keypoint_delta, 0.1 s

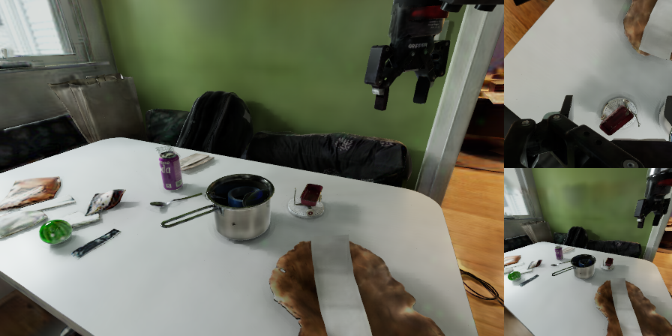R 266 106 466, 4 100 1, -95 4 -32, 87. Camera 434, -1 43 90, 100 3 0

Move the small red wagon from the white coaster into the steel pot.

R478518536503499490497500512
